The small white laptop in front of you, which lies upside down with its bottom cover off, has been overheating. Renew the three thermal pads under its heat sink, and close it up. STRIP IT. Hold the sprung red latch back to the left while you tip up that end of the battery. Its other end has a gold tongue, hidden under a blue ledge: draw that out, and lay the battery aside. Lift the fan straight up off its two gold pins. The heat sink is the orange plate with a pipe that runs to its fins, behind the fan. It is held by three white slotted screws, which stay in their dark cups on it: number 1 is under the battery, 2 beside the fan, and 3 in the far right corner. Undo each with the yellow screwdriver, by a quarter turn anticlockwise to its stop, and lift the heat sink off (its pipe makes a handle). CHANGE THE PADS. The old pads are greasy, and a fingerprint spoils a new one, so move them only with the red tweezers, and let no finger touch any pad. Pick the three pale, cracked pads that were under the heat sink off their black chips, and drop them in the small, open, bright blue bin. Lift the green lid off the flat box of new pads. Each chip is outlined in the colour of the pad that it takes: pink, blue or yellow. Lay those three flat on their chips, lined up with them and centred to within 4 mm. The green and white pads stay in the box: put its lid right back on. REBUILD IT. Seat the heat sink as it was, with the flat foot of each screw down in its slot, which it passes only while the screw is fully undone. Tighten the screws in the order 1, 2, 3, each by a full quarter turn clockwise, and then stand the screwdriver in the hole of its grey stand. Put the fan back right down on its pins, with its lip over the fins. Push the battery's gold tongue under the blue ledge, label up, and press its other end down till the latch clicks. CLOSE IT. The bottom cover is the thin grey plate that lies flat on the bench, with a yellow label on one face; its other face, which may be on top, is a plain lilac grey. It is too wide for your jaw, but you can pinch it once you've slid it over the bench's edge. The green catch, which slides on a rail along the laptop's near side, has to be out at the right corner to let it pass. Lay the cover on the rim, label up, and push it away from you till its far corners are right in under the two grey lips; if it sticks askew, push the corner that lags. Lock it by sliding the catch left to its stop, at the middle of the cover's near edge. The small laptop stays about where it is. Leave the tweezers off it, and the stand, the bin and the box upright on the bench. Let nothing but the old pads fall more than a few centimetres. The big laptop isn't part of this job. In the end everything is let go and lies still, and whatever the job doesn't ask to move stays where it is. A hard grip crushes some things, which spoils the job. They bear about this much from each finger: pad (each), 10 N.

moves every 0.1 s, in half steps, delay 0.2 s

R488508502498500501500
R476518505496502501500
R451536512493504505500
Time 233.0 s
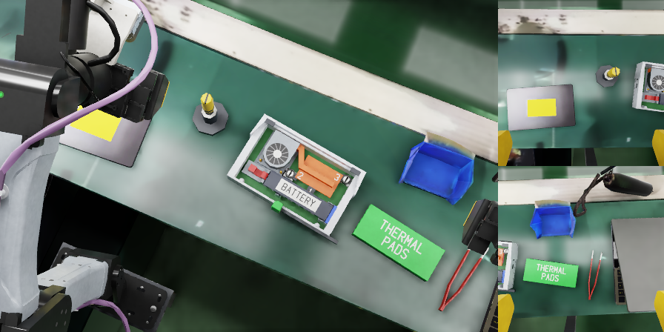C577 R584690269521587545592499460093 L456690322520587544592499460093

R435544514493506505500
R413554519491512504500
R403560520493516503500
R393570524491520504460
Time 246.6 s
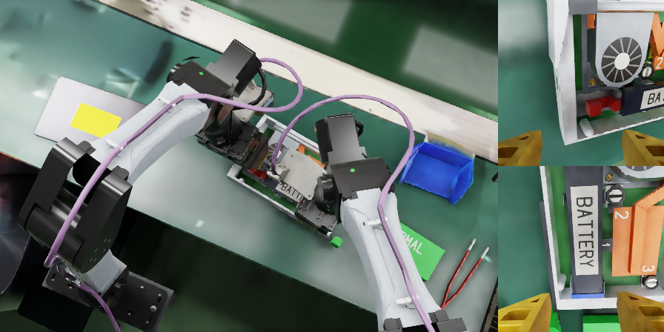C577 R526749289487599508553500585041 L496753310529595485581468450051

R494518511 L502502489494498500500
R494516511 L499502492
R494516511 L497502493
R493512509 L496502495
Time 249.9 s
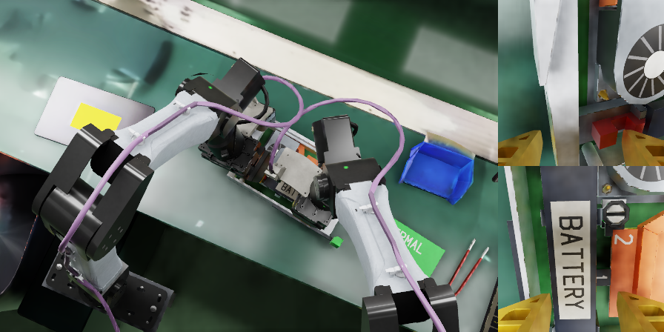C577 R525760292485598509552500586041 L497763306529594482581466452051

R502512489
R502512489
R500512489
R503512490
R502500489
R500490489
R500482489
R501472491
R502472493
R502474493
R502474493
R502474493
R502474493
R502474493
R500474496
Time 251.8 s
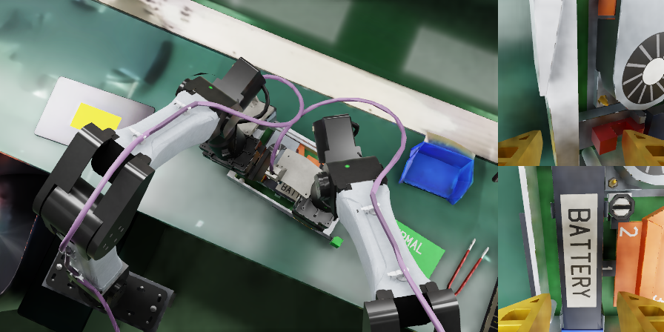C577 R525757291485599507552502586041 L497764307529594482581466452051

R503502501
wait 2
R502508499
R502516499
R502520499
R502524499
R501530497
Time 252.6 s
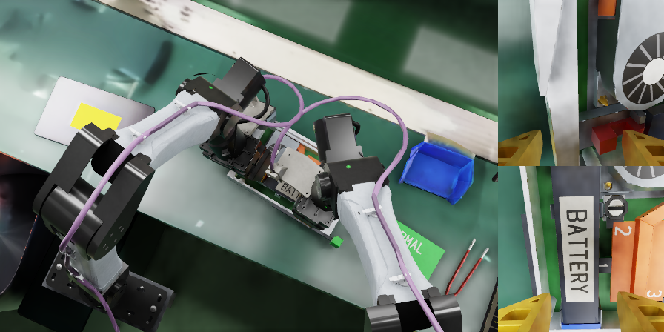C577 R526756291485599508552501585041 L497764307529594482581466452051

R501534497
R502536495
R502538495
R502536495
R502534495
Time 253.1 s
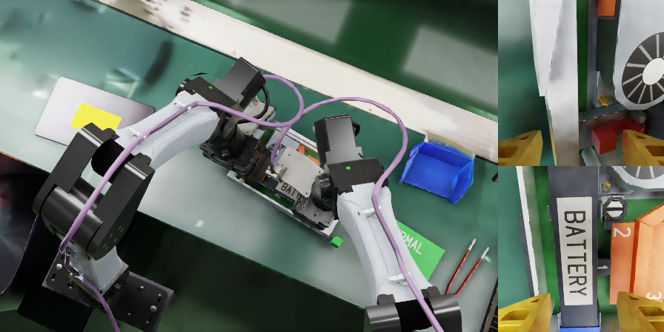C577 R526757291485598509552500585041 L497764307529594482581466452051

R502532495
R502532493
R502528493
R501522497
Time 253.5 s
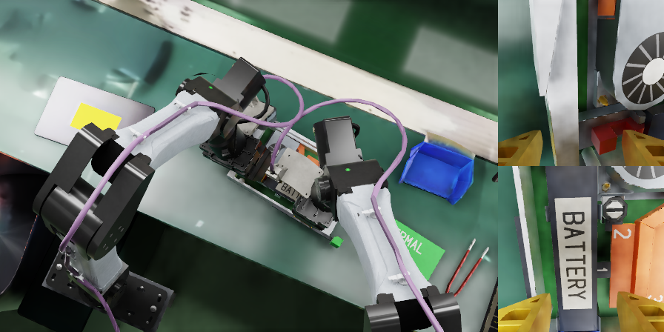C577 R526759291485598510552500585041 L497764307529594482581466452051

R501514497
R499506498
hold
hold
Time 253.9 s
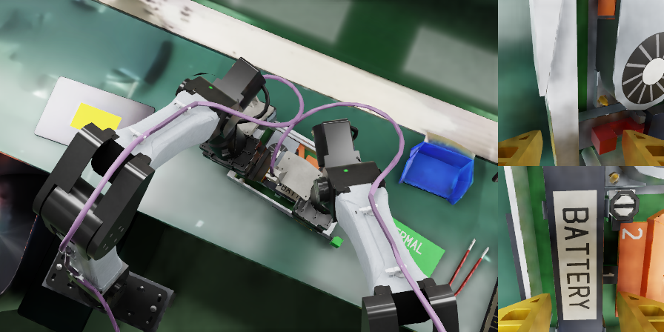C577 R526761291486599508552500585041 L497764307529594482581466452051

hold
R499500496500500500479 L501498502500500500493
R498500494500500500479 L499498503500500500493
R499500498502500499489 L497496503500500500490
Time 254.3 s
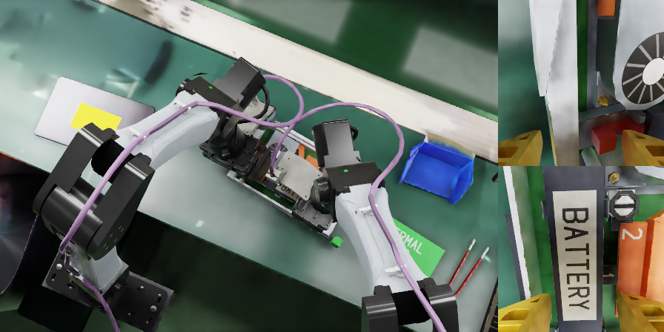C577 R525761290485599508552501585031 L497764307529594482581466452048

R500500500502500499491 L496498500500500500493
R500500500502500499491 L496496500500502500489
R500500500502500499491 L496496500500502500492
L497496499500502500495
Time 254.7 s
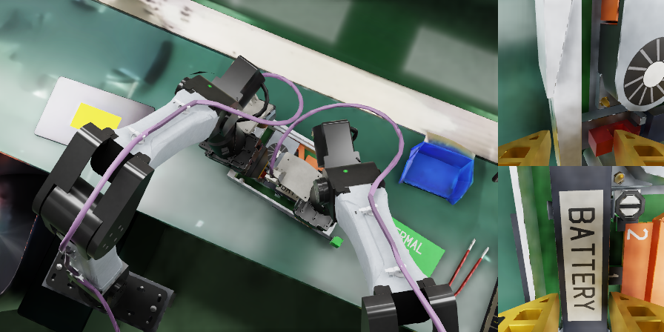C577 R525761290485599508552502585029 L497763307529594483581466452036

L499496498
R500498500503500503490 L499496498
R500498500507500506490 L499496498
R499496498508500510490 L499496498
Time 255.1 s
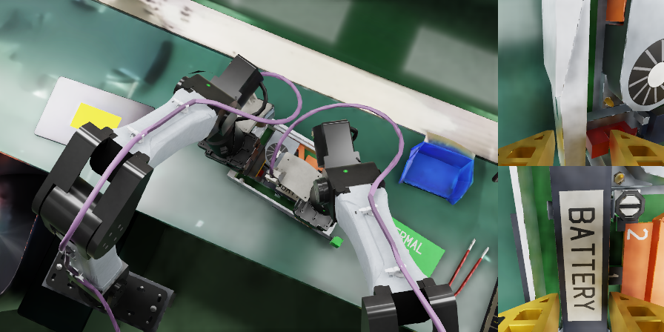C577 R525761290485599508552501585029 L496763308529594483581466452033

R500494500509500512490 L499496498
R497494499508498514490 L499496498
R497494499507498519490 L499496498
R497494499504498516490 L499496498
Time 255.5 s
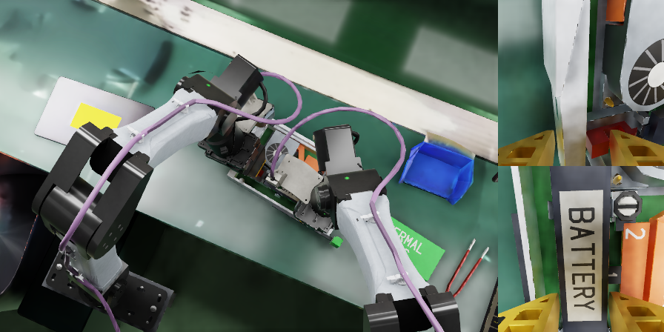C577 R525761290483598512553499585029 L496763308529594483581466452033

R497496497502496512490 L499496498
R497496497501496508490 L499496498
R497496497501496508490 L499496498
R497496497501496508490 L499496498
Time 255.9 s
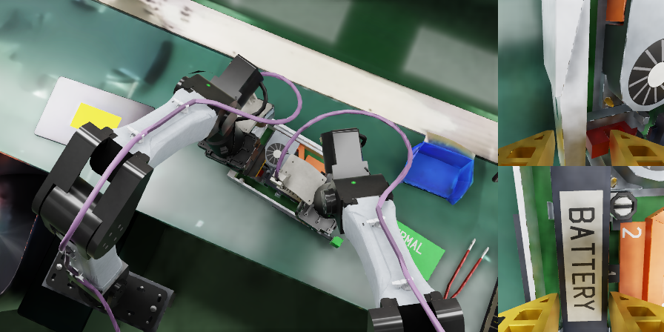C577 R525761290480597514554499584029 L496763308529594483581466452033

R497496497501496508490 L499496498
R497496497501496508490 L499496498
R497496497501496508490 L499496498
R497496497500496506490 L499496498
R497496497500496506490 L499496498
R497496497500496506490 L499496498
R497496497500496506490
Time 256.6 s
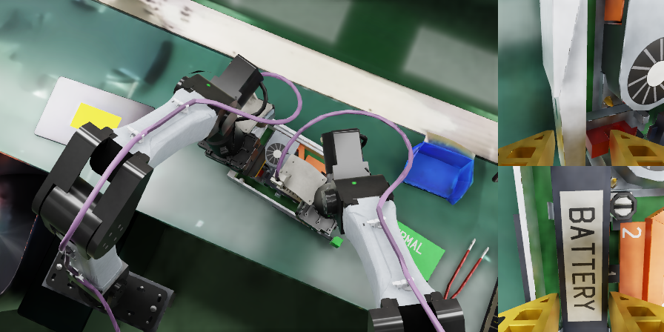C577 R525761290479597514553499584029 L496763308529594483581466451033

R497498497501496504490
R497498499
hold
hold
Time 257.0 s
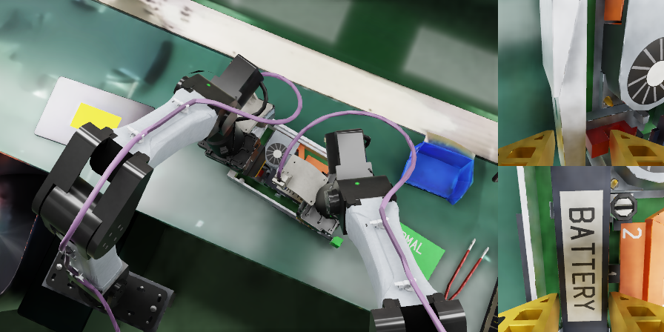C577 R525761290477596514553500585029 L496763308529594483581466451033

hold
R493498503 L501500497500500500507
R487496505 L503502497500500500507
R482496509 L503504497500498500515
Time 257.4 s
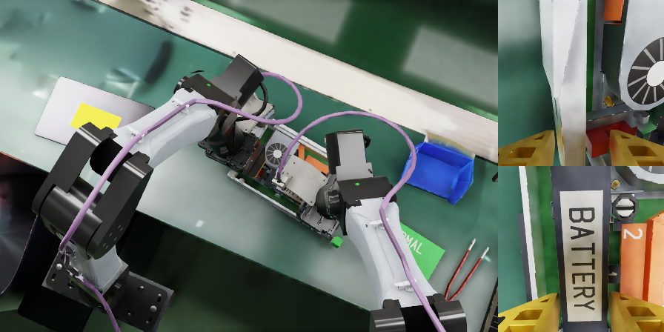C577 R525761290477596514552500585029 L496763308529594482580466451034

R480496514 L502510499500498500511
R480496514 L503512501503498501506
R482496514 L503514503
R484496515 L504514505
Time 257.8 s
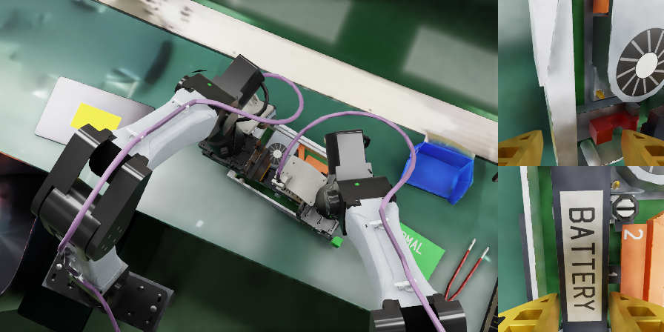C577 R525761290477596514552500586029 L497762306529594481580465451050

R484496515 L502514506
R484496515 L502512506
R484496515 L502514506
R487496511 L502512506
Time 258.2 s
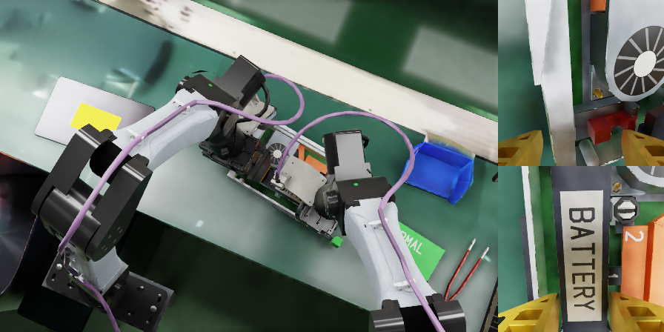C577 R525761290477596514552499586029 L497762306529594480580465451050

R493496509 L500512506
R498494505 L500512504
R498494505 L499512503
R498496505 L498510501
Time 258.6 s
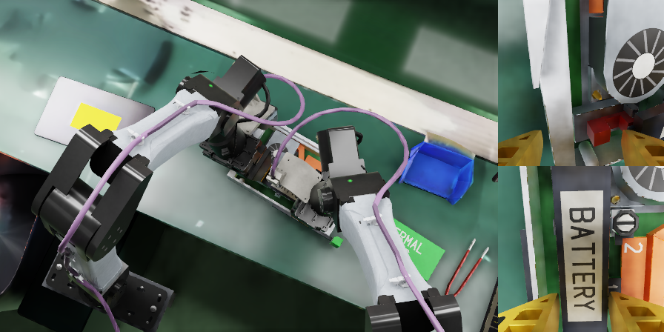C577 R523761291477596514553500585029 L497762306529594482579465450050

R498494505 L497508499
R498494505 L497506499
R498494505 L497504499
R498494505 L497504497
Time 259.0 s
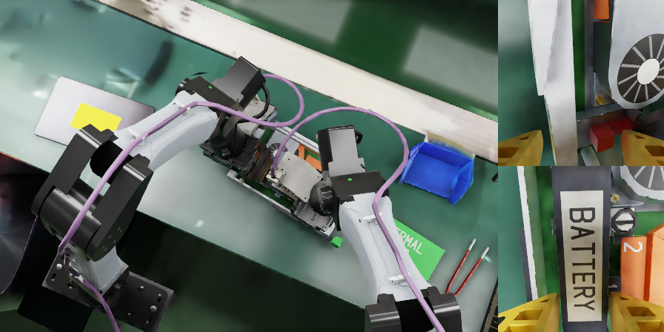C577 R523761291477596514553501585029 L497763307529594483580466451050

R497496503 L497504499
R497496503 L497504497
R497496503 L499504498
R497496503 L499504498
R497496503 L499504498
R499496503 L499504498
R499496503 L499504498
R499496503 L497504499
R497496503 L499492498
R499496503 L499480498
R499496503 L500466500
R499496503 L500452500
R499496503 L503432507501500504506
L506414515504500505506
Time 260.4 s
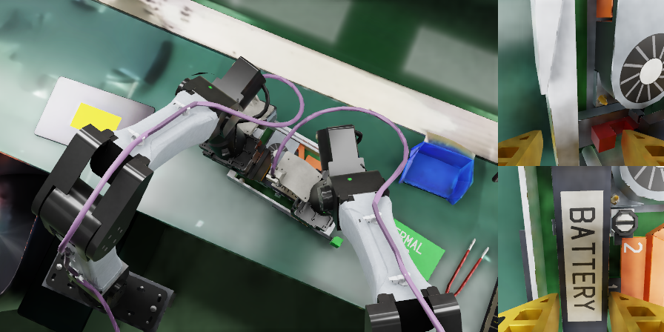C577 R523761291477596514553501585029 L497763307528594482581467451050

L512414530511500511500
R506500500 L509426539516500520500
R510502498 L502442538516498524500
R510502498 L496462534513498527500
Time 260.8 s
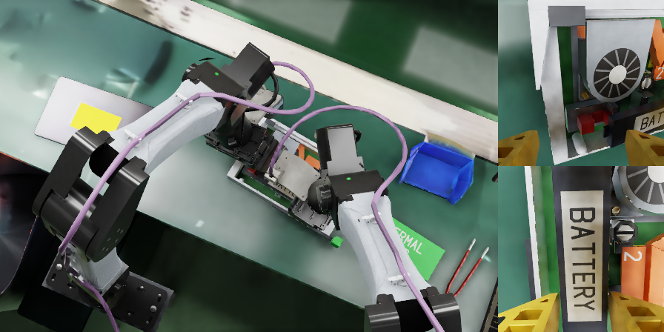C577 R522760292475596514552501586029 L500753311526596486581471449055

R510502498 L492476523507496523500
R508502499 L492480518505496519500
R508492499 L490482513503498514500
R507482497 L490484508504498509500
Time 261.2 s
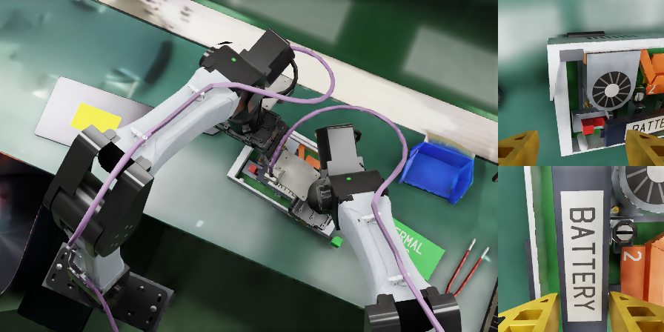C577 R522760292475596514552501585029 L501750316516598491583481448055

R507470497 L491486505502498506500
R507458497 L491486504502498506500
R506440489 L493486503
R503428480494502496490 L493486503
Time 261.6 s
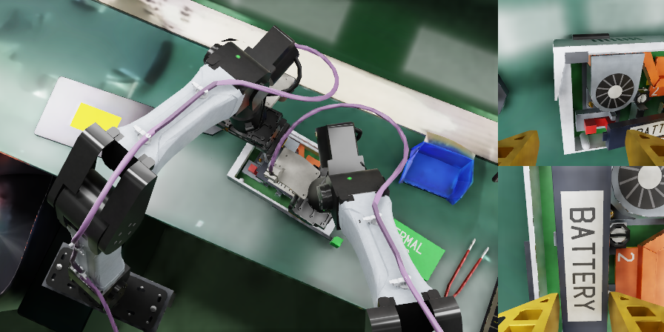C577 R522757293475595517552499585029 L501749316515599492584483448056

R493438449491502493490 L495486504
R481454424487500490490 L497490503
R473482401482502488490 L499494503
R474504394478504487490 L498496501
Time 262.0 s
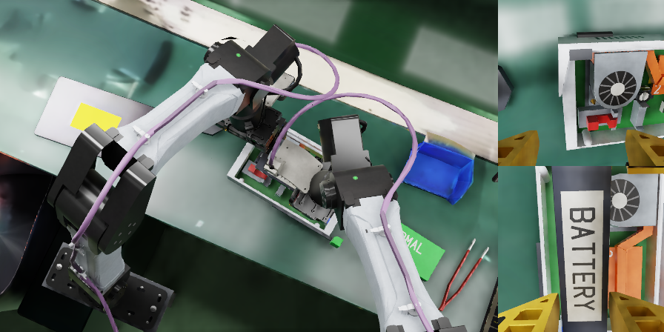C577 R520745292475595520551495586029 L501748316513599492585485449056

R486528396475508486490 L501496502
R494540406477510485490 L501496502
R501548425482510486490 L501496502
R505550440484510487490
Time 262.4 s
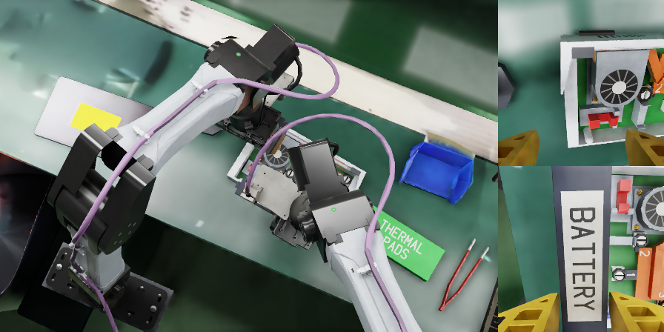C577 R513743280477596516548497588030 L500748316512599492585486449056

R511556462489510489490
R510558477493510492490
R510560487495508493490
R508562493498506494490
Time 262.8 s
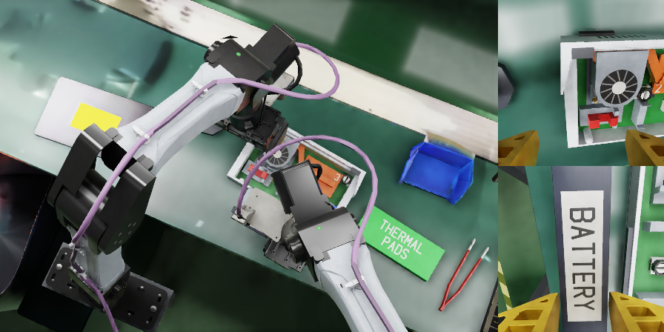C577 R512749273480597511550501587029 L500748316512599492585486449056

R508568493498504494490
R508574493495504493490
R507574491493504492490
R508570493493504492490
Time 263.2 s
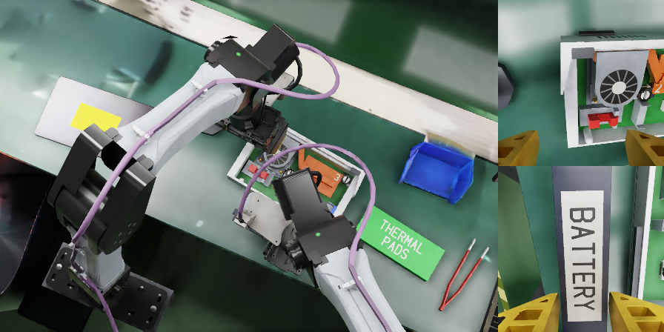C577 R512755273479597513550499587029 L500748316512599492585486449056

R509562490493504494490
R510556487493504494490
R512552487493504494490
R511550485493504492490
